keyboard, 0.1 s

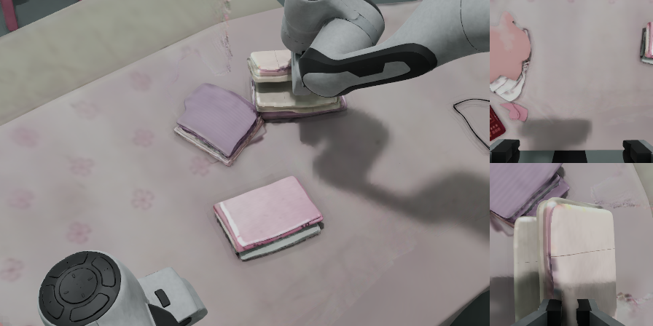R 114 857 790, 0 96 29, -2 -29 96, 9. L -139 711 149, -1 100 2, 83 0 55, 78. Camera 1019, 0 85 52, 100 0 0

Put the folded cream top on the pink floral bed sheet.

R> d2 r11 w5 x9
